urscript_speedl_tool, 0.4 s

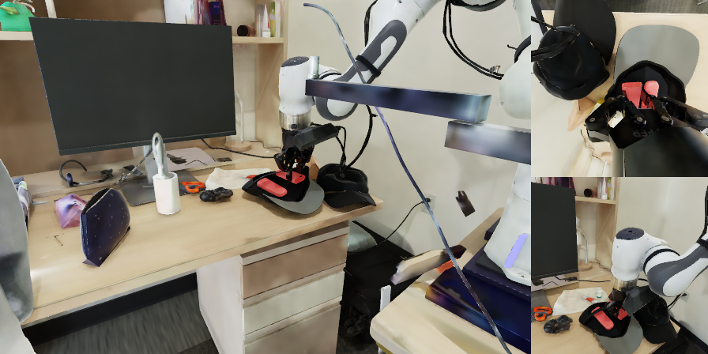R 91 364 942, 5 98 20, -82 15 -55, 36. Camera 446, 0 37 93, 100 0 0

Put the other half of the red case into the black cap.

speedl(in_tool([-0.027, 0.000, 0.010, -0.01, -0.03, 0.00]), a=5)
rq_move(255)
